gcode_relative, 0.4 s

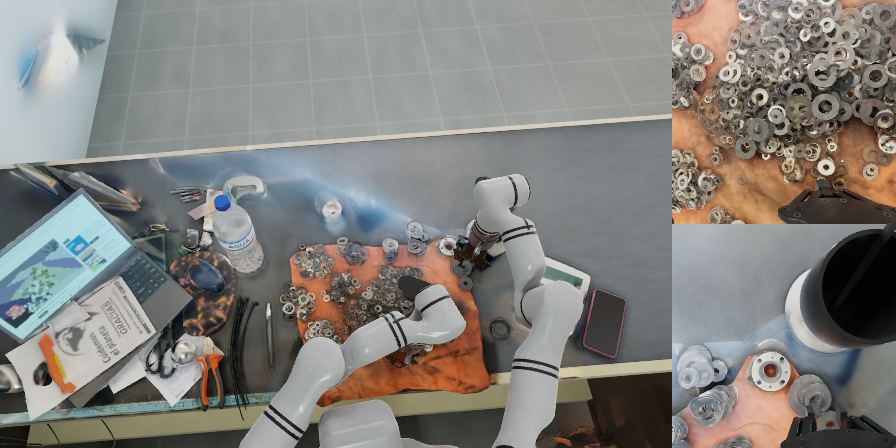R 442 -307 44, 0 0 -100, -57 -82 0, 27. L 253 -97 7, 0 16 -99, -43 -89 -14, 0. Camera 9 32 1128, 47 -3 -88, -12 -99 -2

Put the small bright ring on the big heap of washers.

T1 G91 G1 X0.0 Y0.0 Z0.0 A0.0 B0.0 C0.0 S27.1
T2 G91 G1 X0.1 Y8.8 Z1.3 A-0.3 B0.0 C-0.1 S0.0
